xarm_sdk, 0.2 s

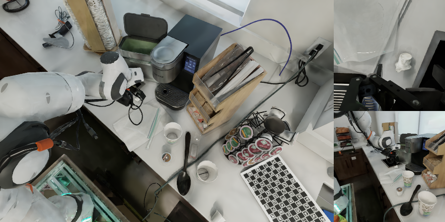R 573 160 363, 17 -1 -99, -13 99 -3, 84. Camera 298 -288 1166, 35 28 -89, 63 -77 0
arm.set_servo_cartesian([573.4, 160.4, 362.8, -178.2, 9.6, -172.1])
arm.set_gripper_position(850)

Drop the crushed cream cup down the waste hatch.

arm.set_servo_cartesian([584.5, 162.0, 325.2, -178.5, 9.9, -172.1])
